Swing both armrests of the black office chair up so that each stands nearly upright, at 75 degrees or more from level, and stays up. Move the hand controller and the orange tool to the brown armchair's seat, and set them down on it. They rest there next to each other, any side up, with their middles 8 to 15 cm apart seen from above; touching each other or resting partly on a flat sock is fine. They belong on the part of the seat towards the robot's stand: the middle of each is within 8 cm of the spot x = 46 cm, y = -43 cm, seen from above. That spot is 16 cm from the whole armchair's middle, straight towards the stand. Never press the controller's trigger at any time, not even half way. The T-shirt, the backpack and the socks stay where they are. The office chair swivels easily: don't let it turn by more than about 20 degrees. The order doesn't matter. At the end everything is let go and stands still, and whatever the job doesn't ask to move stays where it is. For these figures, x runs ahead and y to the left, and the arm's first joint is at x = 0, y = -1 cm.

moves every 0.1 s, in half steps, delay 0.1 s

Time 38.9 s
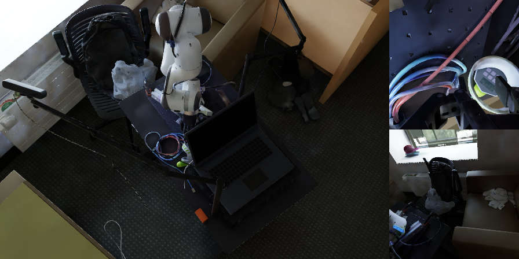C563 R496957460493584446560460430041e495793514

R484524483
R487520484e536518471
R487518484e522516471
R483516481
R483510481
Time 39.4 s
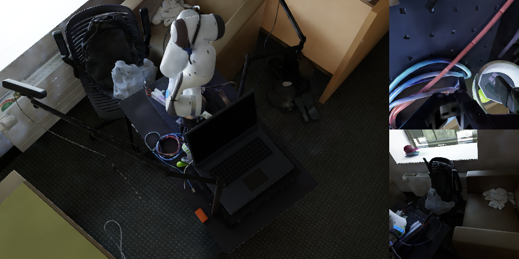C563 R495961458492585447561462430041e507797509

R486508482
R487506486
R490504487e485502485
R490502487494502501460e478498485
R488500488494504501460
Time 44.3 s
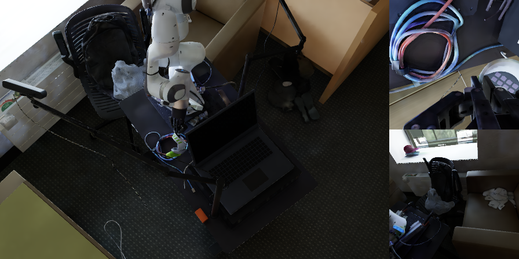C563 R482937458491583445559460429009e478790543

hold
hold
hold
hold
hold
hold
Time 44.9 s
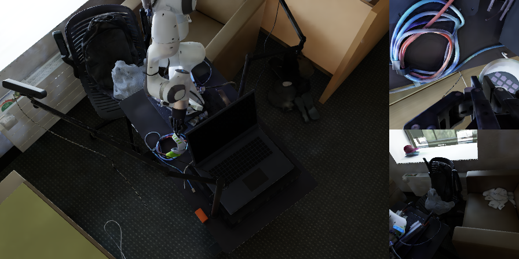C563 R482937459491584446559461429009e478790542

hold
R500498500500500500490e499500503
R496498500498506496490e497500503
R488498498499516492490e494500502
R481496495498528486490e493502503
R469496494498544479490e489502505
R459496491496560471490e487502506
R449496494495576463490e483502505
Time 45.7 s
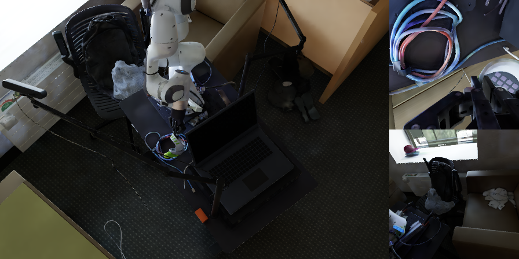C563 R479937457488584447549458423009e477790542

R440496493492590456490e483502505
R434496494489604450490e482502508
R429496496487616445490e480504509
R419496500485626439490e478504510
R410496504481636436490e479504511
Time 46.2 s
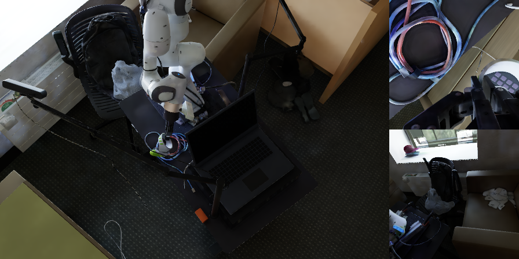C563 R469935455481585451501450413009e474790543

R402498510478644435490e478504514
R395498515475652432490e476506515
R388500524471660432490e477506517
R380502535468666431490e477506518
R375506548464674433490e478508520
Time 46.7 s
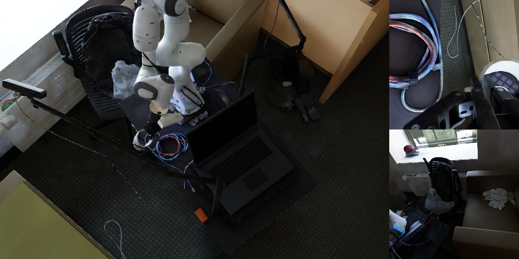C563 R445934457472588461419457461009e469791547

R371508560462680432490e480508524
R371510575458686433490e481508526
R371514591457692436490e482510529
R374518607454698439490e485510531
R379522622453702442490e488510532
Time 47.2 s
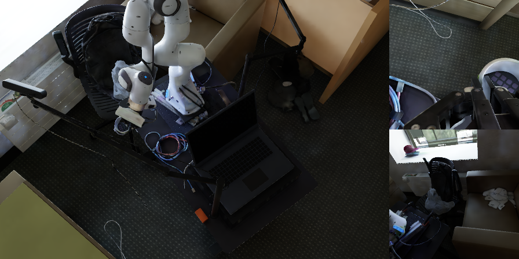C563 R416935471469592475423492563009e466793552

R385526641452706445490e491510534
R395530659452710449490e494510535
R408532675451714452490e498510536
R427536689450716456490e501510537
R445540700450718461490e505510537
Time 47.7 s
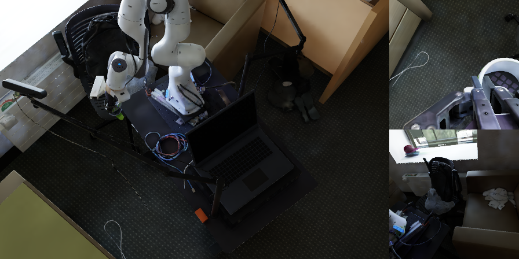C563 R390939504473595487535522591009e465795559

R467542710452720464490e507510536
R489544716455722467490e511510535
R513546721456722469490e514510533
R537546721458720473490e518508531
R561548722461720475490e520508531
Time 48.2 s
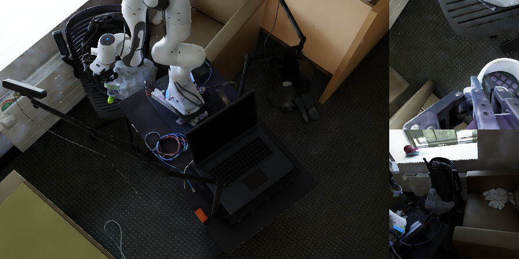C563 R383945552478597494596521483009e468797567

R587548715462718477490e523508527
R611548705463716479490e525508526
R633546691464712483490e527506523
R653544676467708484490e528506520
R669544658468706486490e529504518
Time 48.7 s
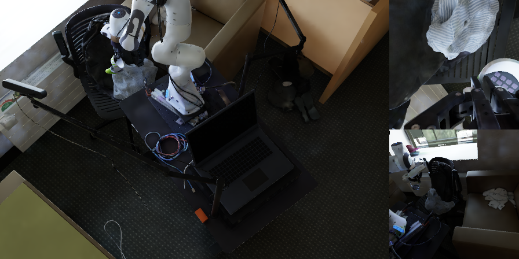C563 R400951600482598500513502401009e474798572

R681542637468700488490e531504515
R690538616467696490490e530504513
R696536596469690494490e531504511
R698532575472684495490e530502509
R698532554472676497490e529502507
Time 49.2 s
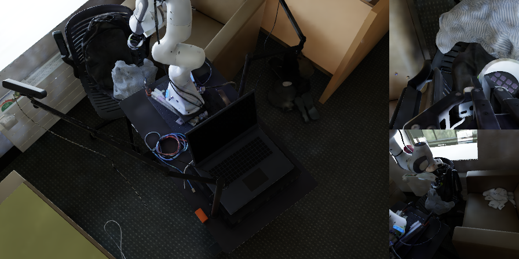C563 R435954634486599506416491446009e481799575

R693530534474670500490e528502505
R687528515475662502490e528502505
R678526497476654504490e528502503
R665526483478644505490e525502502
R651524472479634507490e522502501
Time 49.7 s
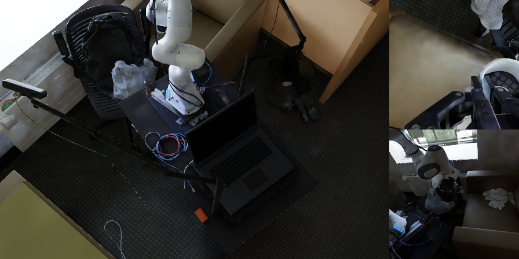C563 R472954649491599512406487532009e487799576

R634524462480626509490e520502500
R618524455482614510490e518502501
R600524450482604510490e515502500
R581526445483592512490e513502501
R560526443485580511490e512502502
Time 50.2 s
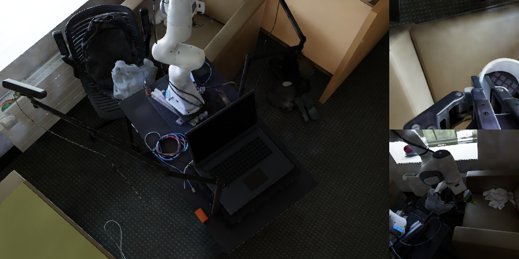C563 R497953652495599516439484578009e491799575

R540528441485566511490e507502501
R520528441484552509490e505502502
R503530442484542509490e501502502
R492530442484534509490
R488530442483530507490
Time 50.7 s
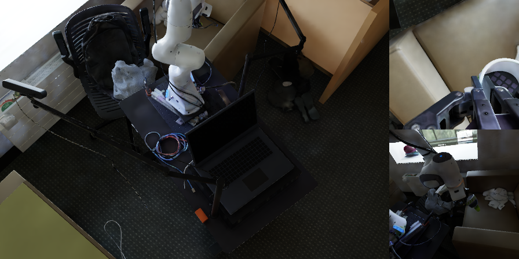C563 R504952651496598517453483587009e492799575

R488532442483528507490
R486532443483528507490
R486532443483528507490
R486530447483526507490
R489524459487522506490
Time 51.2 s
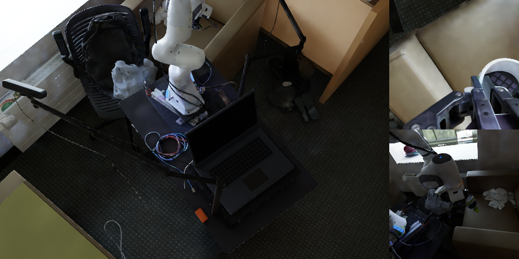C563 R504954647495599514457486589009e492799575

R494514476493520503490
R498508490497516503490
R500502500499514503490
R502500504499510503490
R502500504501506502490
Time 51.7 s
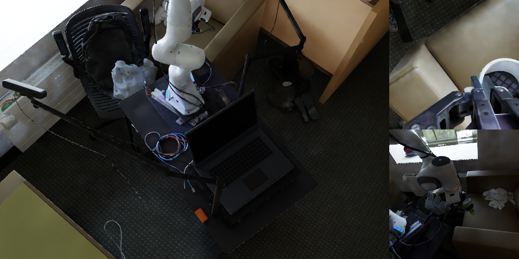C563 R503956644495599511463488592009e492799575

R502500504
R502498506
R500498504
R498500505
R498500505
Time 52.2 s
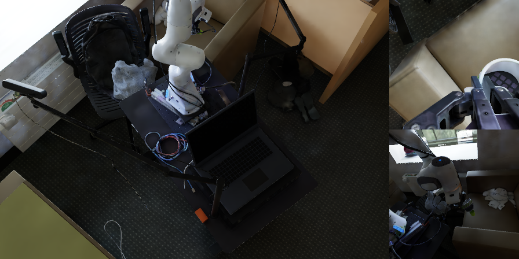C563 R503956644495599511465488593009e492799575

R498500505
R500500504
hold
hold
hold
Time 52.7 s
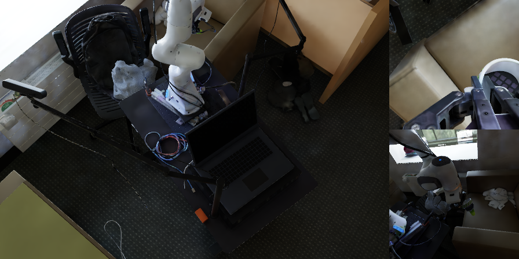C563 R503956644494599511465488593009e492800576

hold
R500524520504500498490
R499548538507500497490
R499570553511500495490
R500568546509498496490
R502576549509498496490
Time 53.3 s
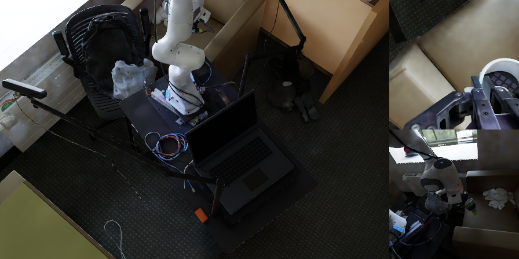C563 R502961649496599515466485593009e494803581

R504578555511498495490
R504582564513498494490
R503568553511498495490
R502570554511498495490
R503572558513498494490
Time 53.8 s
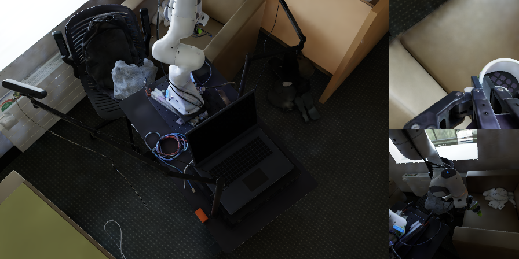C563 R502974657498598520466480592009e498815595

R503578562515498494490
R503566551511496495490
R502570554512496493490
R501572558512496493490
R498578566514496492490
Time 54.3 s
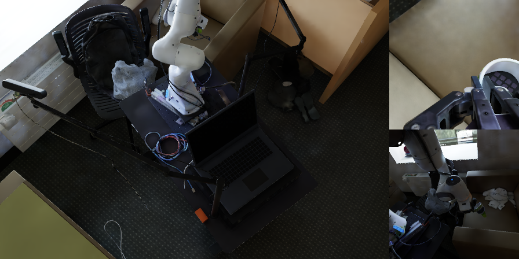C563 R502987667501596527466474591009e501830605

R495566554512494493490
R496570556514494492490
R498574560514494492490
R498580566516494491490
R498566555514494492490
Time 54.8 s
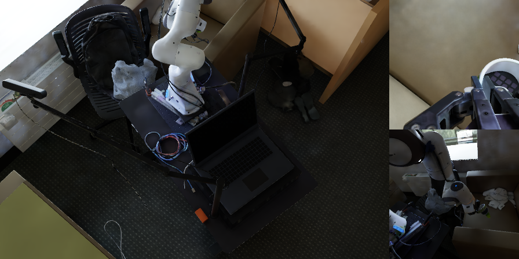C563 R502999677503594534466469589009e502845612

R500572555513494490490
R500576556515494489490
R502580560515494489490
R502564549513494490490
R505564541513494490490
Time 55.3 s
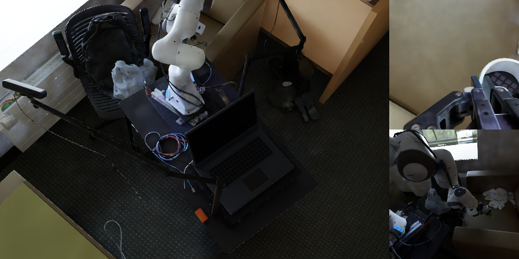C563 R501999685505592540466464587009e501860615

R504558535511494491490
R505554531511494491490
R503548527509494492490
R502542525509492492490e469558505
R501534522509492490490e469548505
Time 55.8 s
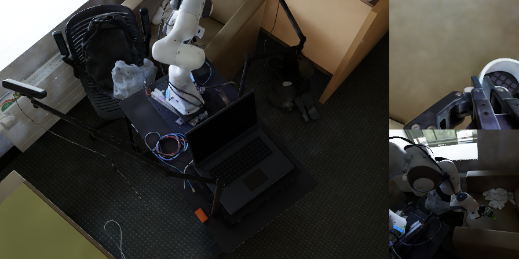C563 R502999689506590543465461585009e500872616

R499522518508494492491
R495518513506496493491
R494516511505496496491
R497516508505496496491
R498518505505496496491
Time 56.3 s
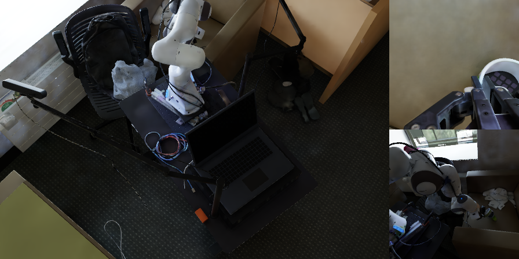C563 R502999690507589545464460584009e499877616

R498518505502496495491
R496514506502496495491e477518501
R496508506502496495491
R495504504503496497491
R495502504503496497491
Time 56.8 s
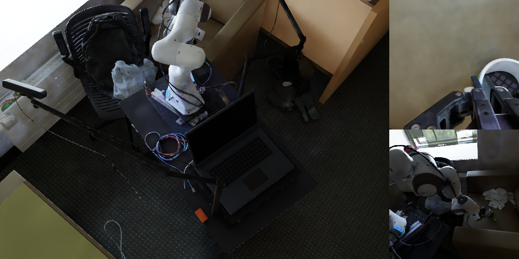C563 R503999691508589545463460584009e498879616

R494504502
R494504502
R494502502
R494502501
R494502501
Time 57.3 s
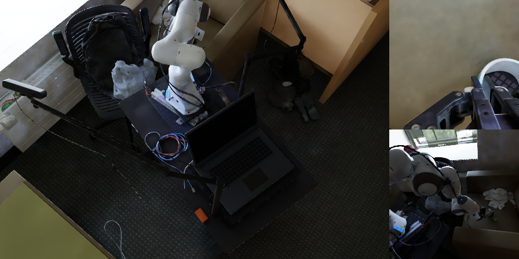C563 R502999691508588546462460583009e497880616

R496502500
hold
hold
hold
R499500498498500501531
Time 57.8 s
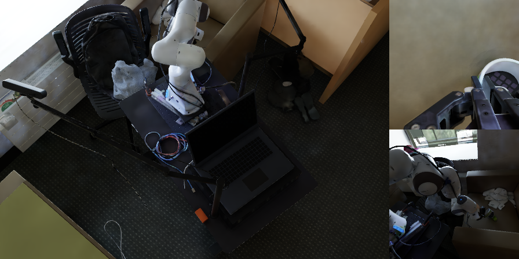C563 R502999691508588547461460583009e496880617

R501498497498500501531
R500496496498500501530
R500496496498500501519
R498466479498500501510
R496438465
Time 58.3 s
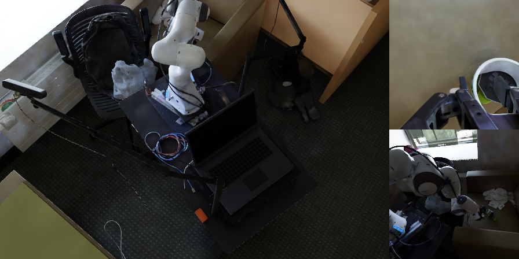C563 R502999691508588547461460583040e496878617

R492408442494500502540
R489386424489500505540
R488368403480500509540
R491356384471502513531
R496386399474502511521
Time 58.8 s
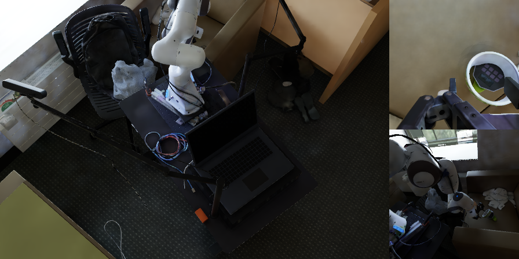C563 R500999685508589546461461583067e497867617

R494382389468502512512
R491378378466502512500e504320444
R490404397472502510500
R492390390470502511500
R494382381468500512500
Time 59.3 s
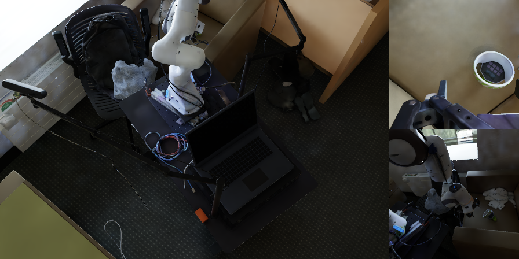C563 R499997671502595531463472589084e499840610

R496368369464500513500
R500390393474502509500
R498382390472502510500
R494414411479502507500
R497440432485502505500
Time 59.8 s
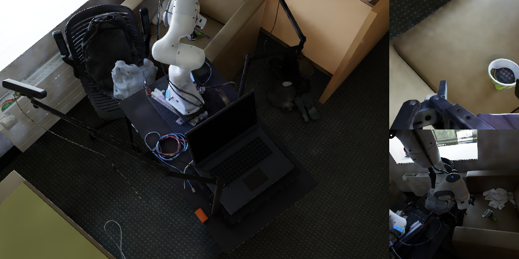C563 R498982659497598517464483592084e498822601

R498462451491502504500
R500478461494502502500
R501486467
R501486471
R499484478
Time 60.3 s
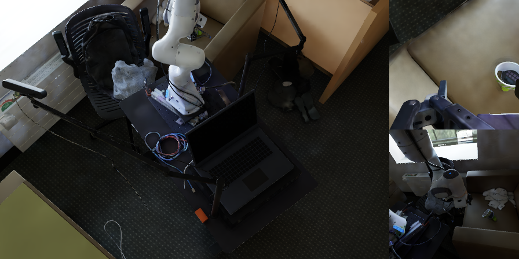C563 R498977653496599513465486593084e496816596

R499484487
R498488494
R497494499
hold
R499504503
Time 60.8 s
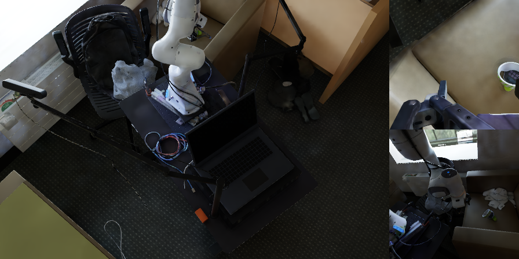C563 R498975651495599513466486593084e496814594

R501506502
R501506502
R501506502
R499506503
R499506503
R499506503
R501506502
R502504504
R500504504
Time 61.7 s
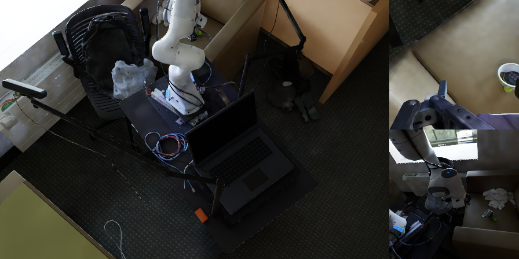C563 R498975651495599512465487593084e497814594

R501502506
R501502506
R501500506
R501500506
R502500504
hold
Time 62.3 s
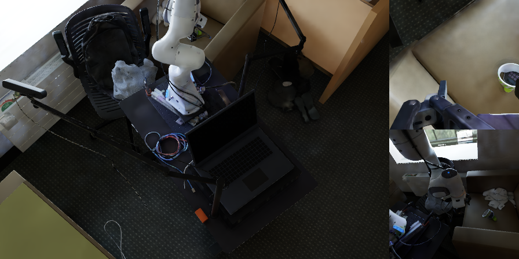C563 R498975651495599512465487593084e497814594

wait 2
R494500501500496500500e494500501
R470500502498486501500e486498502
R431500502496472502500e471498504
R385500497494454502500e454496505
R340498489493434503500e436494504
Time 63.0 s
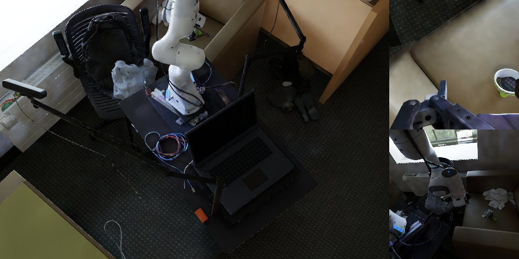C563 R493976652493599512458486590084e494814594

R305498473493416503500e421492499
R277494453490398502500e410490493
R257492427490384502500e400488485
R247486394488370503500e390486473
R243482361488360503500e385484461
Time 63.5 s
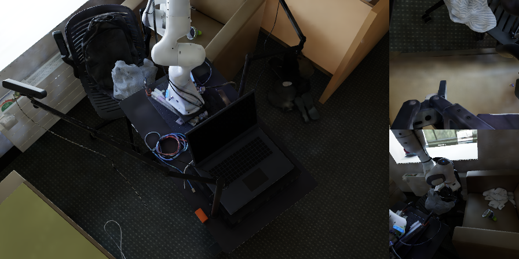C563 R447976643486599499411487544084e478814594

R329482391492398501500e419484465
R338478368494390501500e417480453
R340474332493370499500e414478442
R322470276491344500500e401476423
R372472326493384499500e423478433
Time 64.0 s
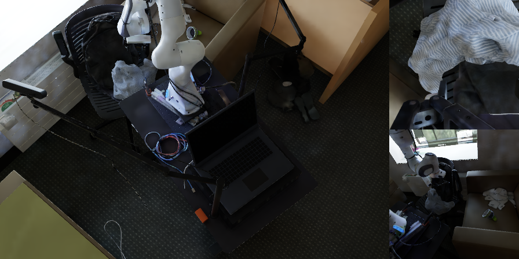C563 R407975613490598482407484466084e459813588

R387468300493376499500e424476420
R412466277493358499500e427476407
R424462230491332500500e424474389
R454468298495376498500e445478408
R478466287497370497500e451476397
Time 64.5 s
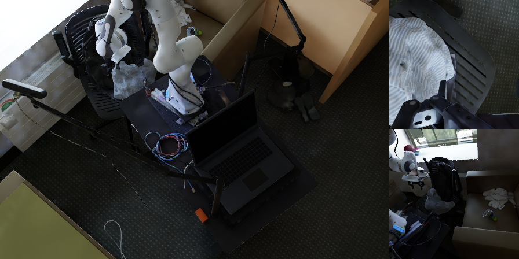C563 R386972571506596474460478411084e444812575

R508464281495354498500e460476389
R532460253492332497500e464476372
R556456238491322495500e470474356
R581452249493320494500e484472348
R603450279495324493500e501472351
